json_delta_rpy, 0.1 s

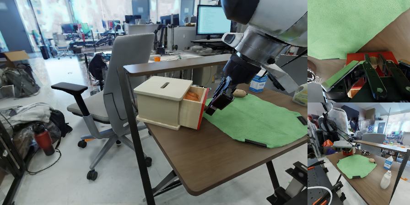R 574 155 53, 27 28 -92, -71 71 1, 23. Camera 265 454 281, 84 -31 -46, -36 -93 -2

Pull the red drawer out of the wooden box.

{"arm": {"position": {"x": -3.1, "y": -2.6, "z": -0.2}, "grip": 0.00}}
